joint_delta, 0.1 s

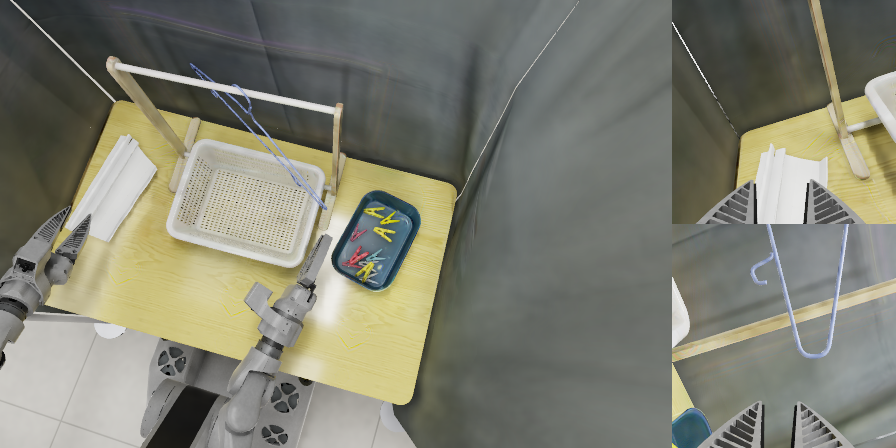R joints -88 -4 -16 -111 -70 -19 -23, 479 -213 217, 99 -17 -4, -2 -32 95, 20. L joints 109 12 -9 -160 3 47 4, 369 320 243, 83 15 -54, -4 -95 -31, 34. Camera 299 -293 1247, 21 6 -97, 29 -96 0

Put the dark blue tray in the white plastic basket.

R485543501461542476539502 L500500500500500500500501
